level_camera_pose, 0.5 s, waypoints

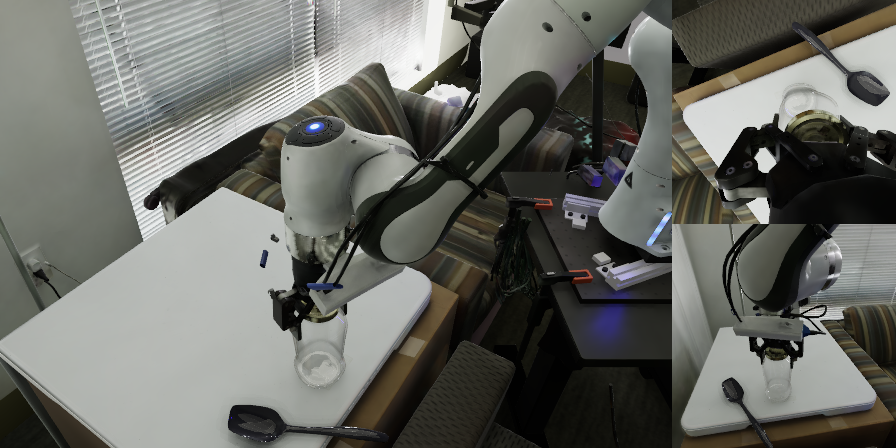R -26 637 528, 0 100 -1, -81 -1 -59, 81. Camera 760, 0 63 77, 100 0 0
R494659382500600499419499441081

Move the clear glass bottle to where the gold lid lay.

R494658382501600500419500441088
